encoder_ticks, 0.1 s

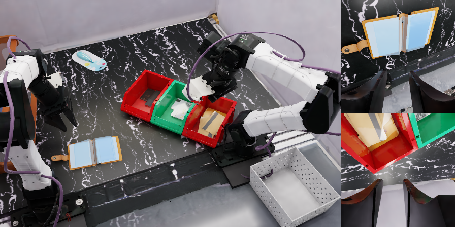R joints 33 43 50 -77 4 -77, 145 -268 173, 33 11 -94, 88 31 35, 30. L joints -13 86 66 -66 19 -5, 215 196 125, -1 -34 -94, -12 -93 34, 31. Camera -579 169 964, 63 -24 -74, -36 -93 0
2426,2539,2618,1168,2092,1173,30,1904,3026,2796,1293,2269,1986,31

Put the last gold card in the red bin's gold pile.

2423,2534,2629,1132,2090,1169,30,1902,3027,2807,1260,2268,1984,30
